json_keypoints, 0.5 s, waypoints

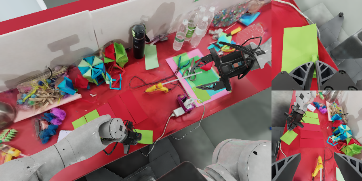R 268 -330 390, 34 64 -69, 92 -6 39, 57. L 229 -58 28, -25 -34 -91, -81 58 1, 9. Camera 114 7 892, 39 -21 -90, -48 -88 0
{"right": {"points": [227.6, -406.3, 473.2, 232.4, -327.4, 375.0, 303.4, -332.0, 405.2]}, "left": {"points": [258.5, -17.3, 136.4, 216.9, -49.7, 27.7, 240.3, -66.5, 27.6]}}

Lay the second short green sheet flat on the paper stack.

{"right": {"points": [227.8, -406.2, 473.3, 232.0, -327.3, 374.8, 304.0, -331.9, 405.3]}, "left": {"points": [297.9, -19.4, 234.9, 262.9, -64.6, 128.9, 279.6, -75.6, 129.9]}}
